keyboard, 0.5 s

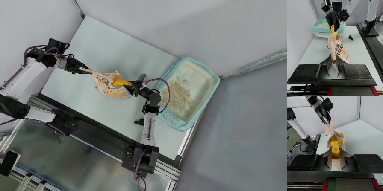R -91 679 143, -85 -4 53, 49 32 81, 21. L -292 652 208, 94 8 -33, -33 13 -93, 12. Camera 907, 1 99 11, 100 -1 0

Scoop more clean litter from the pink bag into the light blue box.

R> d4 r9 w5 k2 q3 l3 x21 L> d2 f1 x12
